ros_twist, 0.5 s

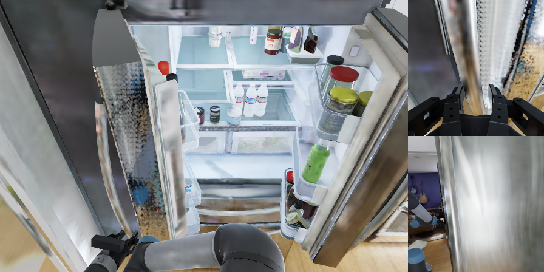R 218 408 249, 88 -17 -44, -19 -98 0, 35. Camera -268 146 1106, 77 0 -64, 0 -100 0

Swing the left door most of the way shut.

twist: {linear: {x: 0.041, y: -0.210, z: -0.013}, angular: {x: 0.00, y: 0.05, z: 0.02}}
gripper: {position: 0.035}
